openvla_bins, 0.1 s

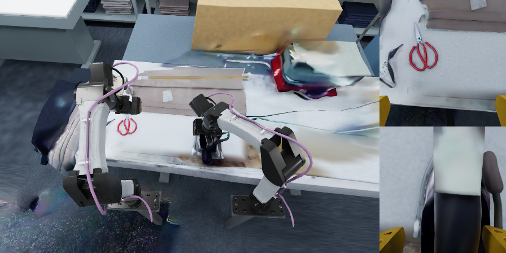R 71 17 926, -4 21 98, 100 -1 5, 64. L -249 -74 799, 2 4 100, 100 4 -3, 92. Camera 926, 0 -50 -87

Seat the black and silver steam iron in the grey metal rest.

128 127 126 128 128 128 178 128 128 128 128 128 128 255
